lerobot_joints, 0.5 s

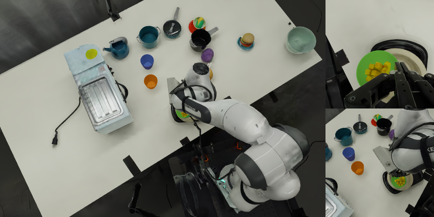R joints 29 5 -15 -138 22 136 101, 443 153 136, -14 21 -97, 96 -21 -19, 4. Camera 182 340 1389, 21 -7 -98, -30 -96 0
{"j1.pos": 28.8, "j2.pos": 4.9, "j3.pos": -14.6, "j4.pos": -138.3, "j5.pos": 21.9, "j6.pos": 136.5, "j7.pos": 100.9, "grip.pos": 4}

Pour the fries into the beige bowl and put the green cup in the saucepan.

{"j1.pos": 25.8, "j2.pos": 4.0, "j3.pos": -19.8, "j4.pos": -138.4, "j5.pos": -1.7, "j6.pos": 133.2, "j7.pos": 121.6, "grip.pos": 0}
